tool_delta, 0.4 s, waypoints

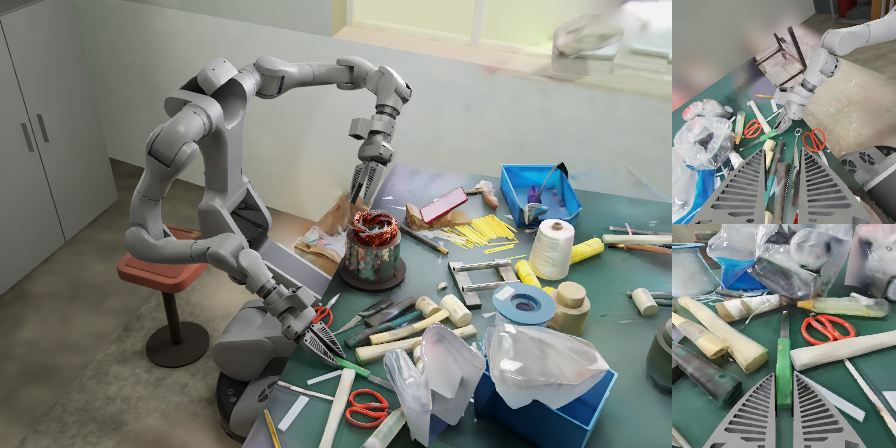R 2 1205 1150, 71 57 -42, -51 0 -86, 21. L 65 910 1453, -29 65 -71, -64 42 64, 43. Camera 1226, 0 56 83, 100 0 0

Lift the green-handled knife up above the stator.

R525488412524501482479 L500500500500500500501
